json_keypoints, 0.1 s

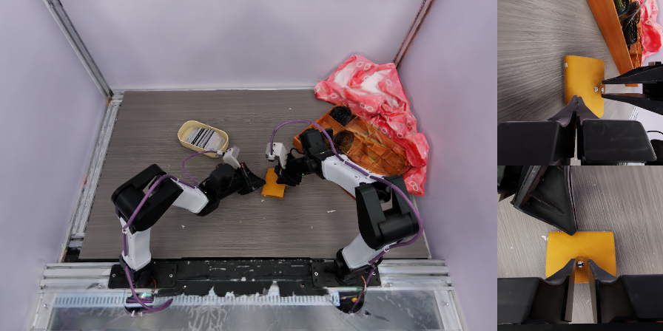R 301 -119 60, 17 71 -68, 97 -23 0, 19. L 302 -60 37, 59 -70 -39, -19 -60 78, 0. Camera -158 -29 966, 49 1 -87, -1 -100 -2
{"right": {"points": [280.2, -204.8, 141.6, 281.4, -114.5, 60.1, 319.7, -123.5, 60.2]}, "left": {"points": [231.1, 24.5, 84.2, 300.2, -65.9, 44.9, 304.1, -53.9, 29.3]}}

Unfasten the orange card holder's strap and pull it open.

{"right": {"points": [270.6, -226.6, 148.4, 278.9, -141.7, 62.9, 305.7, -149.1, 62.7]}, "left": {"points": [231.3, 26.7, 80.4, 301.0, -62.1, 38.5, 304.6, -49.8, 23.2]}}
